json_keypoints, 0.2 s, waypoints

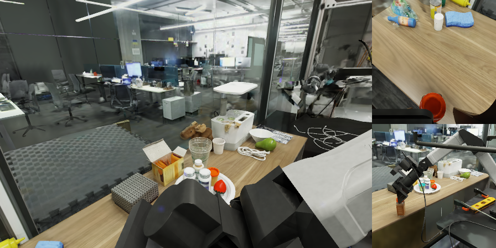R 435 338 104, 55 42 -72, 61 -79 0, 70. Camera 300 416 472, 63 -69 -36, -75 -66 -2
{"arm": {"points": [368.9, 287.6, 190.1, 407.4, 373.9, 103.6, 462.0, 302.9, 103.5]}}

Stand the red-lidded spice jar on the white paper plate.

{"arm": {"points": [376.2, 292.9, 185.1, 417.6, 382.7, 103.6, 473.0, 312.1, 103.4]}}
